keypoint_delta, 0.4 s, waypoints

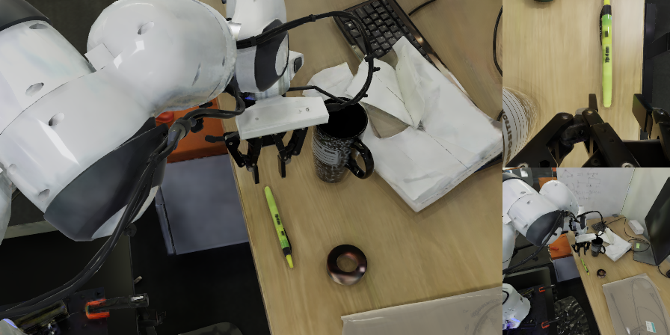R 30 945 587, 8 93 -35, -97 -1 -26, 43. Camera 1011, 0 84 53, 100 0 0

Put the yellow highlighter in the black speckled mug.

R502551484495499496503500501
